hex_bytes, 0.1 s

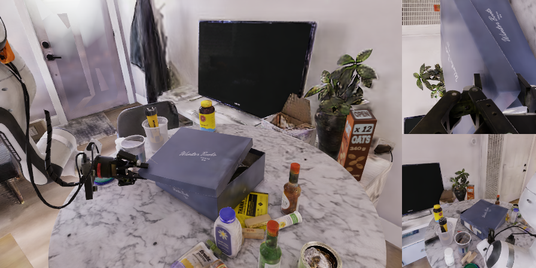R -224 489 659, 98 19 -2, -19 98 1, 44. Camera 588, -3 48 88, 100 7 0

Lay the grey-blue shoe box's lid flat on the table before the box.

8047BC7F281B7F2802F2B
